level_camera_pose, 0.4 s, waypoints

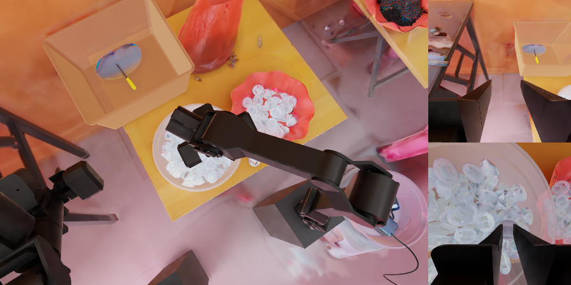R 4 704 195, 0 95 30, 89 -14 43, 12. L -313 520 67, -39 64 66, 86 -1 52, 40. Camera 796, -1 97 25, 100 1 0
R501676299500595530589486543012 L422630267461564566586499552040

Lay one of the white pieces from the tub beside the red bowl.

R501656299500595530589486543002 L422630267460564566585499552041
